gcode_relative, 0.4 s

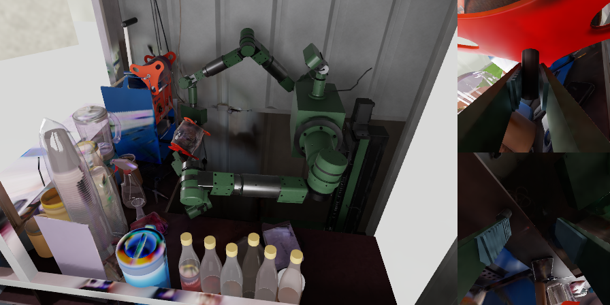R 552 -214 77, -2 17 -99, -82 56 11, 60. L 564 54 128, 62 -76 20, -36 -50 -79, 17. Camera 185 1125 905, 11 -82 -56, -99 -14 0

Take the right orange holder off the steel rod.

T1 G91 G1 X-55.2 Y50.5 Z45.0 A17.7 B2.8 C-12.9 S60.4
T2 G91 G1 X0.0 Y0.0 Z0.0 A0.0 B0.0 C0.0 S0.0
